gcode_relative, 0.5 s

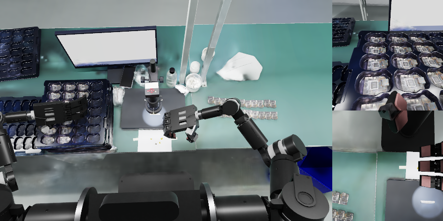R 373 -166 222, -79 30 -54, 62 45 -65, 74, tips -31 89 163, -12 167 191, -17 191 168, -15 210 139. L 535 493 193, -24 -28 -93, -82 57 4, 117, tips -31 -92 164, 55 -209 204, 49 -243 185, 47 -261 153. Camera 60 -48 1466, 34 -2 -94, -4 -100 1

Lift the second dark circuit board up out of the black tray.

T2 G91 G1 X-4.5 Y4.0 Z14.6 A0.0 B-0.3 C0.0 S107.7
T2 M100 (index) -23.1 2.6 0.6
T2 M100 (middle) -22.9 10.5 -5.1
T2 M100 (ring) -21.2 9.6 -3.8
